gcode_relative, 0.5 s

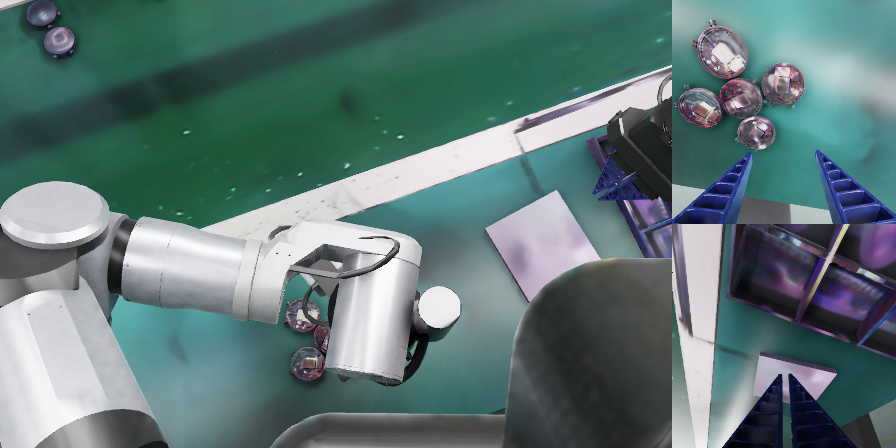R 361 -219 59, -8 27 -96, -73 -68 -13, 8. L 177 62 47, 2 -4 -100, 65 -76 4, 62. Camera 95 114 950, 24 0 -97, 0 -100 0

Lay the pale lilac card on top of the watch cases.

T1 G91 G1 X-17.9 Y3.1 Z-20.4 A-1.6 B6.7 C-11.8 S7.6
T2 G91 G1 X63.8 Y-104.5 Z4.3 A-10.3 B7.2 C52.5 S77.8
